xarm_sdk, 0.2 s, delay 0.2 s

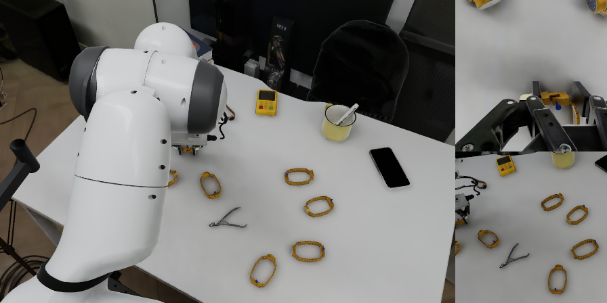R 559 304 13, -1 0 -100, -49 87 1, 41. Camera -11 -190 962, 53 32 -79, 52 -85 0
arm.set_servo_cartesian([559.1, 303.8, 13.1, 179.6, -0.2, -150.4])
arm.set_gripper_position(390)

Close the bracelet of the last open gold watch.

arm.set_servo_cartesian([560.4, 306.8, 15.2, 180.2, -0.1, -151.7])
arm.set_gripper_position(387)
